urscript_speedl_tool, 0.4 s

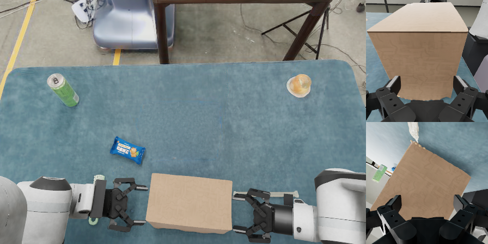R 160 777 54, -91 38 15, 4 46 -89, 85. L -106 781 76, 90 43 -1, 0 -3 -100, 85. Camera 864, 1 91 40, 100 -1 0

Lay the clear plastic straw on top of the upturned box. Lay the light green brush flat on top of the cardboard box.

speedl(in_tool([0.001, -0.002, -0.010, 0.01, 0.00, 0.00]), a=5) # right
rq_move(0) # right
speedl(in_tool([-0.002, 0.001, -0.011, 0.00, 0.00, 0.00]), a=5) # left
rq_move(0) # left
